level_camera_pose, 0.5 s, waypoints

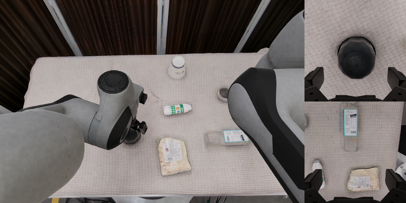R 246 556 218, 0 100 -3, 5 -3 -100, 85. L -88 755 243, 0 100 0, 91 0 -41, 85. Camera 867, 0 91 41, 100 0 0
R561639305500600497505497400085 L478689311500600500591500459085

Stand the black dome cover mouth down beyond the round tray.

L479707311500600500591500459085
